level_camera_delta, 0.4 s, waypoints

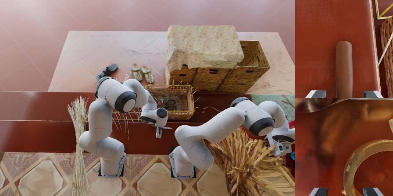R 872 1222 263, -16 99 1, 0 1 -100, 38. L 84 1228 393, 0 100 0, 12 0 99, 39. Camera 1385, -1 88 47, 100 1 0

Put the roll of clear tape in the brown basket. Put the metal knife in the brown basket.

R511511499499503497501 L501504499499499500501
